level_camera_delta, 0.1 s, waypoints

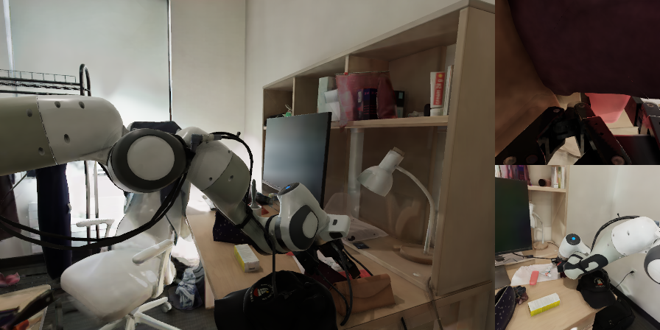R 321 415 699, 61 79 9, -15 0 99, 40. Camera 432, 0 12 99, 100 -1 0

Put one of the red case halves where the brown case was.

R499429500500500500460
